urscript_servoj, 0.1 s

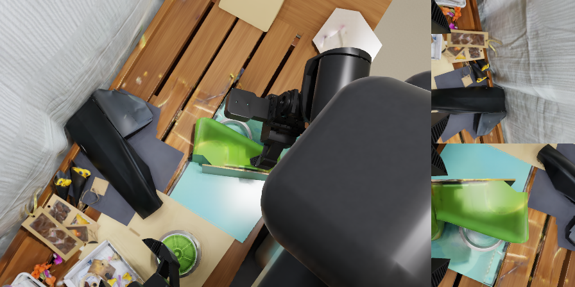R joints 24 -15 22 -134 0 85 11, 199 -116 119, 21 24 -95, 47 -87 -12, 94. L joints 58 11 3 -142 6 25 -2, 258 222 238, 80 -13 -59, -15 -99 1, 94. Camera 149 90 1193, 10 -14 -99, -80 -60 0
servoj([0.4251, -0.2661, 0.3763, -2.3452, 0.0056, 1.4846, 0.1932]) # right
rq_move(0) # right
servoj([1.0142, 0.1981, 0.0499, -2.4785, 0.1134, 0.4444, -0.0271]) # left
rq_move(0) # left

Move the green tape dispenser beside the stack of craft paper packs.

servoj([0.4117, -0.2442, 0.4065, -2.3060, 0.0100, 1.4899, 0.1802]) # right
